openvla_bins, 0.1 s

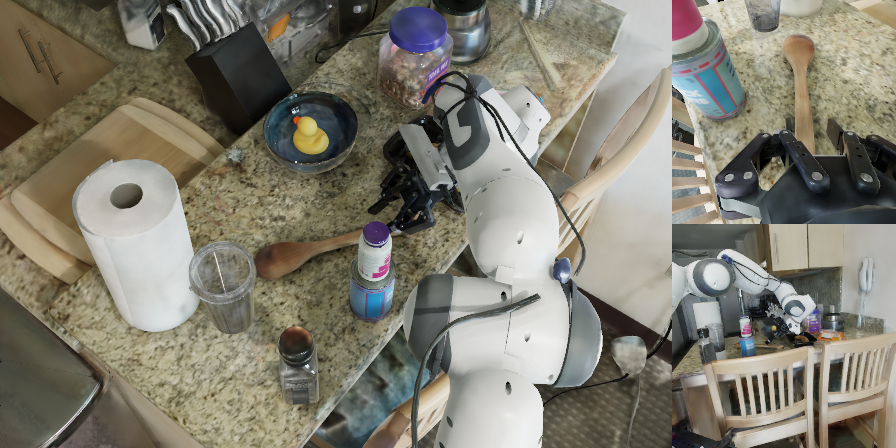R 79 -6 1322, -72 57 40, -31 -78 54, 48. Camera 1124, 0 -57 -82

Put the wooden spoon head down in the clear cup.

126 130 129 128 128 128 137
